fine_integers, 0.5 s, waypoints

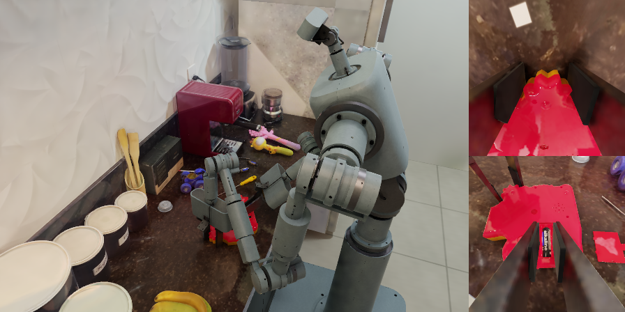R 286 87 70, 64 34 -69, 46 -89 -1, 15. L 361 220 15, 0 1 -100, 96 -29 0, 48. Camera -27 995 948, 31 -77 -56, -93 -37 0
28644,8725,7038,-26419,-6453,-11324,1478,36134,22046,1456,-25222,-18642,-64,4778

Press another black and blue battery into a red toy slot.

29599,8917,8760,-26150,-6333,-11828,5580,35991,21719,1579,-25277,-18636,40,304
